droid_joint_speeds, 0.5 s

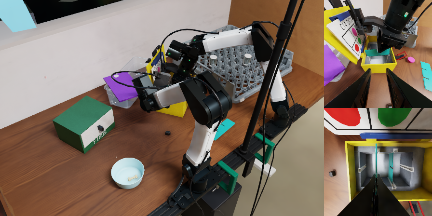R joints 35 117 96 -50 1 1, 396 5 114, 29 17 -94, 52 -85 1, 3. L joints -2 83 42 -1 52 34, 345 110 164, 45 -79 -42, -87 -49 -1, 30. Camera -356 698 881, 58 -48 -66, -63 -77 0

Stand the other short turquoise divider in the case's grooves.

[0.00, 0.03, -0.03, 0.03, 0.00, 0.00, 1.00, 0.00, 0.00, 0.00, 0.00, 0.00, 0.00, 0.69]
